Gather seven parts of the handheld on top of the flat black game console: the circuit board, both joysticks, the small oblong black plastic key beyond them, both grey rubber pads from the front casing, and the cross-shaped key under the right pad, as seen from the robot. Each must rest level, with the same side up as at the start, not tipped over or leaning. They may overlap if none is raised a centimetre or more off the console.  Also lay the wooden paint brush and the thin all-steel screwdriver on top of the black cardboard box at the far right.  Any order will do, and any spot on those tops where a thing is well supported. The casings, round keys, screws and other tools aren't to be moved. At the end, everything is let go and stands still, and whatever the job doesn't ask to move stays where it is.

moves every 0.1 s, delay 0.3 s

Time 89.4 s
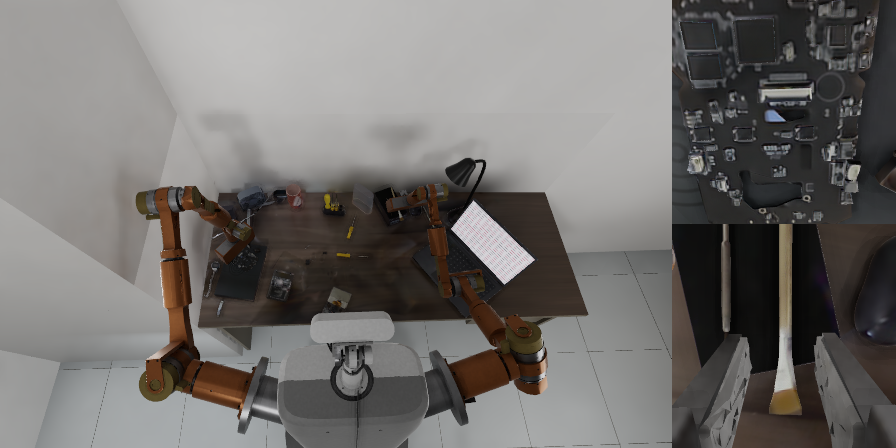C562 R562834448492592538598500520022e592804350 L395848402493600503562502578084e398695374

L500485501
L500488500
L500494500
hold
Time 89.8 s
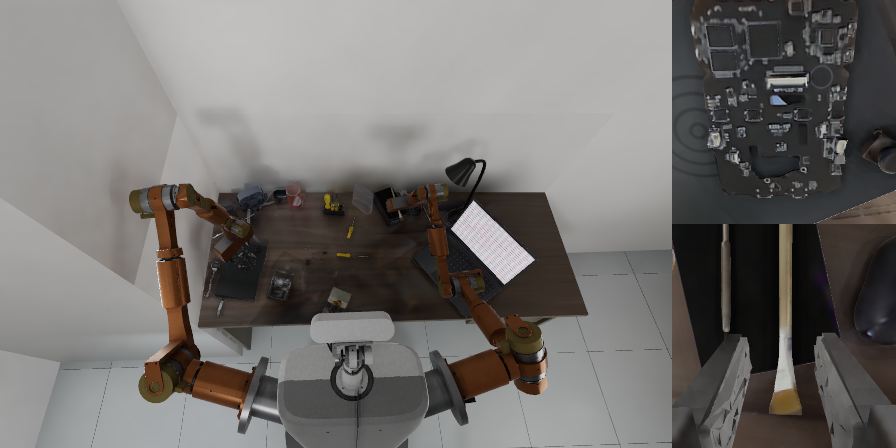C562 R562834448492592538598500520022e592804350 L395842402493600503562502578084e397691373

hold
hold
L508500501500505500500e507500500
L531500501500518501500e523501499
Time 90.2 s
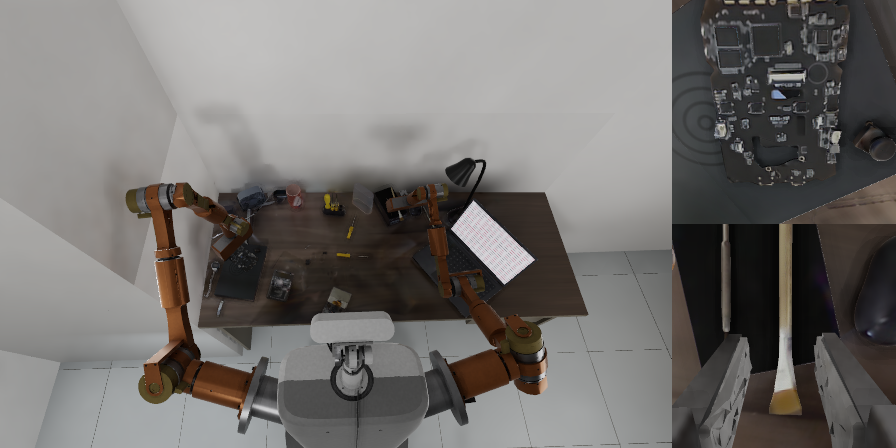C562 R562834448492592538598500520022e592804350 L395840402493600503562502578084e398689372

L560501499500534502500e543502497
L586504490499549502500e560504493
L605509475498560502500e572508488
L615513457498566502500e578512481
L614518437497568502500e579516474
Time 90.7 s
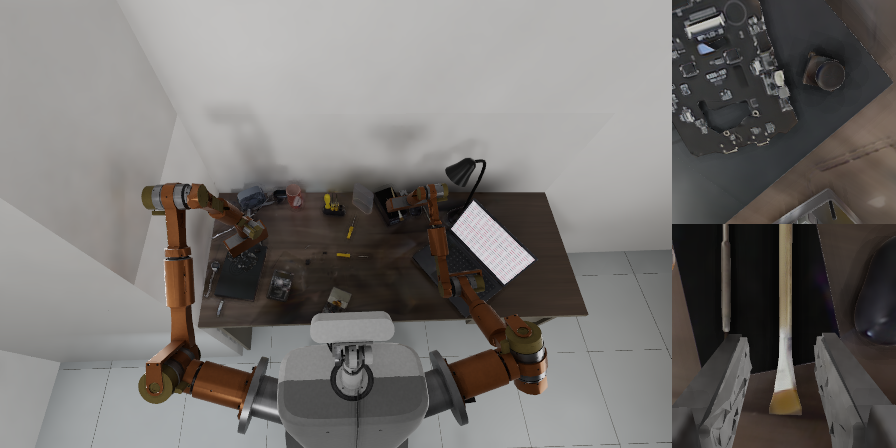C562 R562834448492592538598500520022e592804350 L413840402493600505586504550084e410689370

L606522420495567502500e575519469
L588522412495560501500e566521467
L570520413495552500500e554519468
L548516427496540499500e540516474
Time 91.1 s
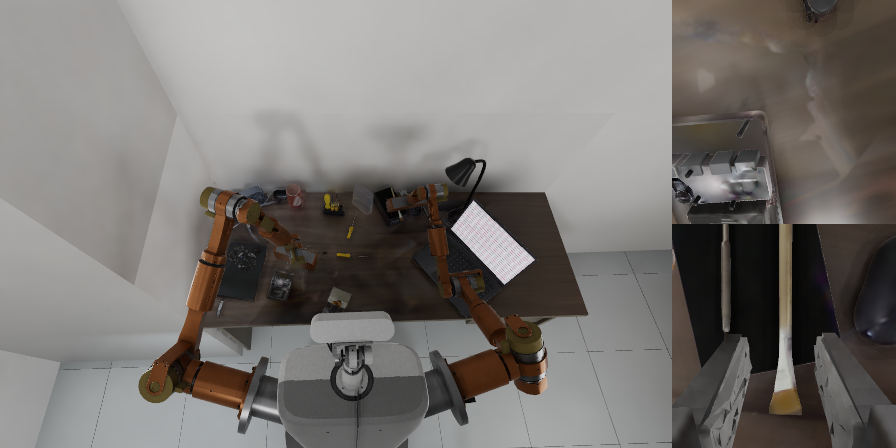C562 R562834448492592538598500520022e592804350 L461846383496600507589506456084e440694363

L526510454497523499500e523510483
L508504482499509500500e509504493
L501501496
hold
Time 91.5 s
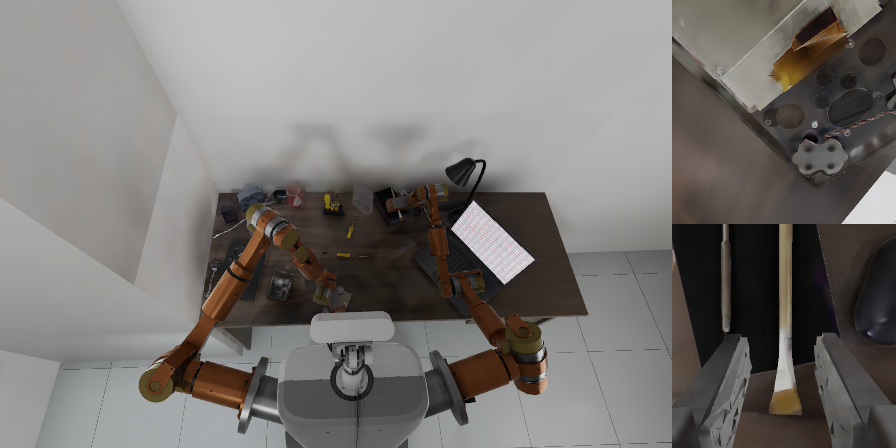C562 R562834448492592538598500520022e592804350 L489854349500600500537500407084e461701352

hold
hold
L499501500499500500460
L499502499499500500460
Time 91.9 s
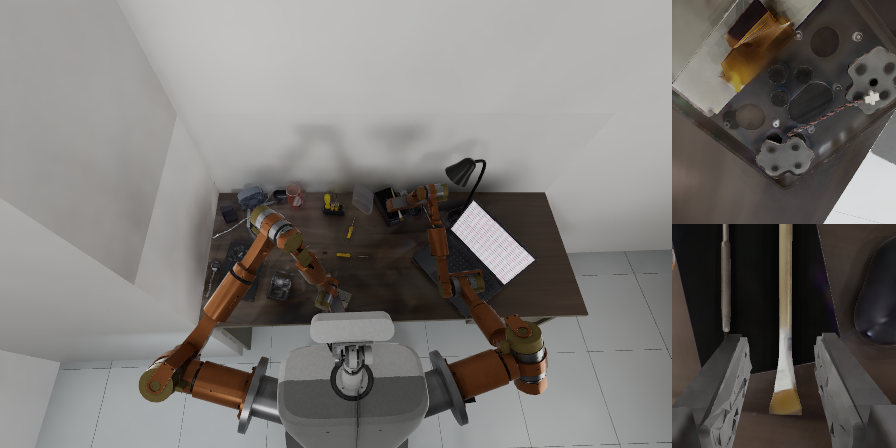C562 R562834448492592538598500520022e592804350 L490854348500600500536500407084e463702351

L499503499500500500461
L499503500500500501476
L499503500500500501491e489507512
L499503499e488508513
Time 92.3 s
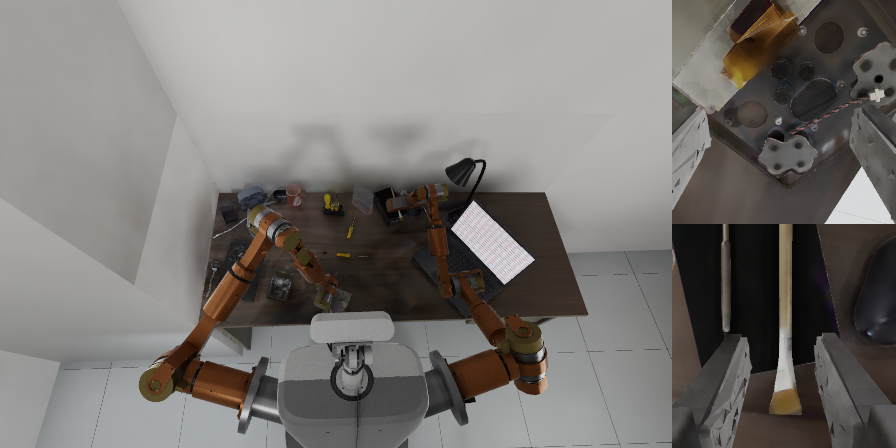C562 R562834448492592538598500520022e592804350 L489855348500600500536500407041e462702352

L499502499
L499502499
L499502499
L499502499e488508512
